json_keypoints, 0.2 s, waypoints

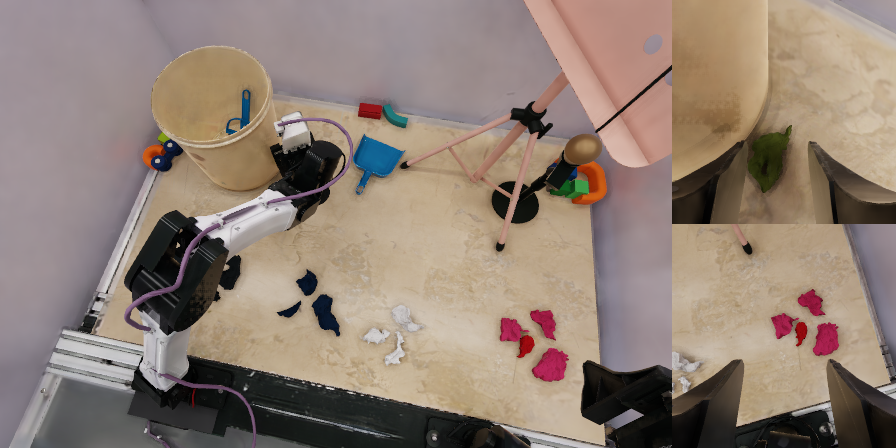R 165 -350 315, 79 -21 -58, -26 -97 0, 59. L 537 189 71, 78 52 -35, 56 -82 3, 43. Camera 150 5 751, 32 7 -94, 19 -98 0
{"right": {"points": [70.3, -323.8, 384.4, 175.0, -311.3, 314.6, 154.2, -388.0, 314.8]}, "left": {"points": [443.5, 126.2, 113.1, 554.6, 162.7, 71.7, 519.0, 214.6, 70.0]}}

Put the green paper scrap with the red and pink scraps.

{"right": {"points": [70.5, -323.9, 384.5, 175.1, -311.0, 314.6, 154.2, -388.1, 314.8]}, "left": {"points": [439.0, 137.0, 73.8, 549.5, 169.2, 27.7, 516.3, 222.3, 27.8]}}
